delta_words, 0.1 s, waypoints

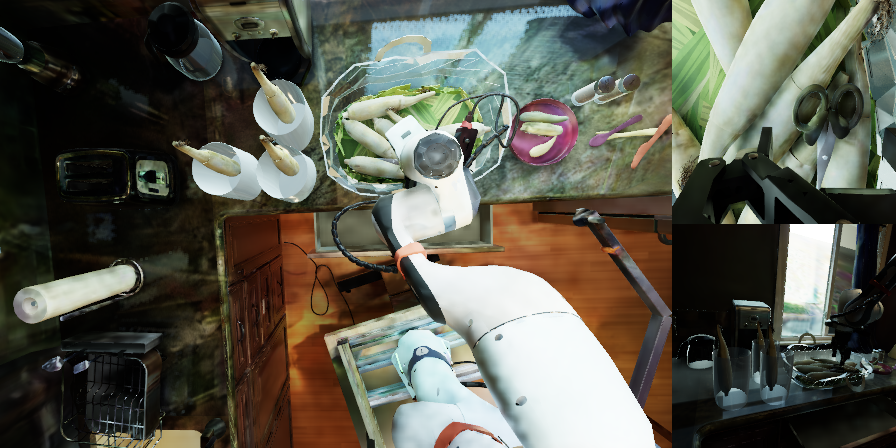R 148 764 123, 8 99 15, -16 16 -97, 78. Camera 1066, -7 100 -6, 100 7 0

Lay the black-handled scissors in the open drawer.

R right 9 down 16 near 7 tipaway 5 tipright 1 open 1
